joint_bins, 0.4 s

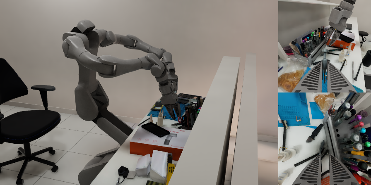R joints -8 -33 -85 -97 25 -66 40, 610 -44 92, 30 18 -94, 95 -18 27, 24. L joints 58 80 42 -104 -55 10 -44, 535 170 159, 36 -77 -53, -90 -43 0, 13. Camera 964 -1665 852, -32 88 -34, 94 34 0

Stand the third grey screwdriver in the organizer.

127 160 138 193 142 113 143 54 128 128 128 128 128 128 128 0
